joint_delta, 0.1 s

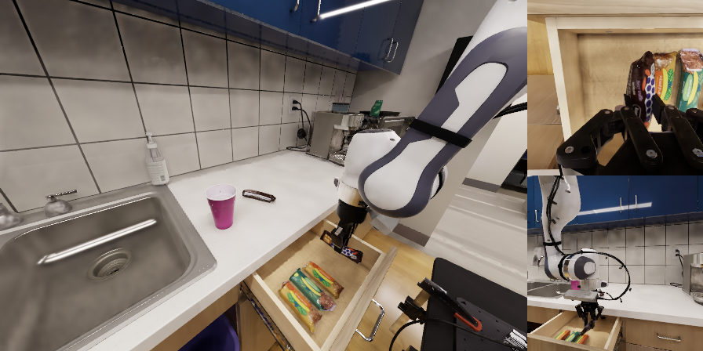R joints -6 14 -1 -151 1 165 -8, 413 -53 151, -2 0 -100, 4 100 0, 30. Camera 313 381 553, 65 -63 -42, -68 -73 3

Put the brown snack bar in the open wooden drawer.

R510600504529503578514470
